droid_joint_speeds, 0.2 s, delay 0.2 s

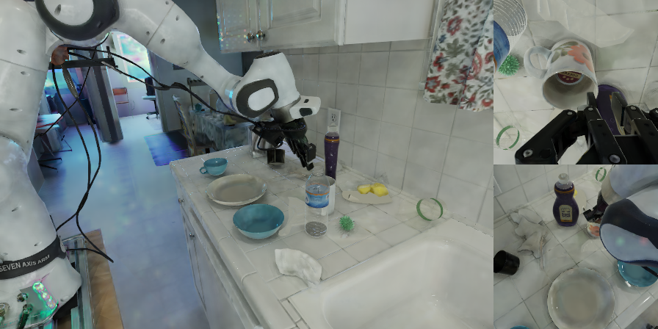R joints -1 26 -8 -106 5 153 1, 720 -108 145, 35 -8 -94, 20 98 -1, 25. Camera 165 -685 482, 47 80 -38, 85 -53 -7

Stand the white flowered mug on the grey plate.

[0.00, 0.00, 0.00, 0.00, 0.00, 0.00, 0.00, 0.73]
